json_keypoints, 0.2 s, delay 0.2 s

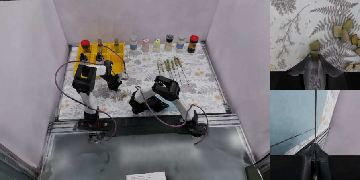R 139 -154 46, 53 -73 -43, 27 -34 90, 1. L 276 186 21, 12 -53 -84, -97 -23 1, 14. Camera -593 17 1155, 61 3 -79, 4 -100 0
{"right": {"points": [75.5, -66.8, 97.9, 136.3, -150.9, 36.7, 141.9, -158.1, 55.7]}, "left": {"points": [261.7, 249.6, 121.6, 260.0, 181.9, 21.2, 292.6, 189.7, 20.9]}}

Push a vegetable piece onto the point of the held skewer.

{"right": {"points": [75.5, -67.0, 98.1, 136.4, -151.1, 37.2, 141.7, -157.9, 55.2]}, "left": {"points": [265.6, 242.3, 144.3, 265.3, 175.6, 43.4, 295.4, 182.7, 43.3]}}
